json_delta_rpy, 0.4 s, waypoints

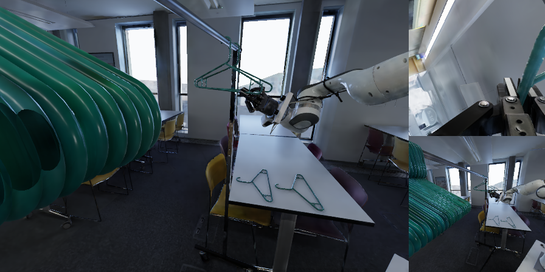R 695 85 645, 42 78 47, 1 -51 86, 9. Camera 138 657 681, 79 -54 -29, -56 -83 1

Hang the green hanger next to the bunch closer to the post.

{"arm": {"position": {"x": -1.9, "y": 1.0, "z": 1.4}, "rotation": {"roll": 0.2, "pitch": 0.3, "yaw": -0.5}, "grip": 0.36}}
